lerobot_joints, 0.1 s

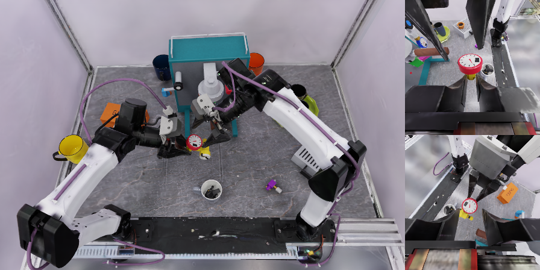R joints 40 100 108 -71 -56 -69, 207 36 296, -35 80 -49, 86 48 16, 60. L joints -23 64 53 -31 59 39, 198 75 234, 1 -94 -33, -100 0 -1, 20. Camera -162 11 952, 49 3 -87, 1 -100 -2
{"right_j1.pos": 40.2, "right_j2.pos": 100.2, "right_j3.pos": 108.4, "right_j4.pos": -70.9, "right_j5.pos": -55.6, "right_j6.pos": -68.7, "right_grip.pos": 71, "left_j1.pos": -22.9, "left_j2.pos": 64.1, "left_j3.pos": 53.5, "left_j4.pos": -31.3, "left_j5.pos": 59.3, "left_j6.pos": 39.3, "left_grip.pos": 23}

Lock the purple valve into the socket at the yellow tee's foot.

{"right_j1.pos": 35.6, "right_j2.pos": 95.5, "right_j3.pos": 103.2, "right_j4.pos": -74.4, "right_j5.pos": -53.3, "right_j6.pos": -69.7, "right_grip.pos": 72, "left_j1.pos": -22.9, "left_j2.pos": 64.1, "left_j3.pos": 53.5, "left_j4.pos": -31.3, "left_j5.pos": 59.4, "left_j6.pos": 39.3, "left_grip.pos": 0}
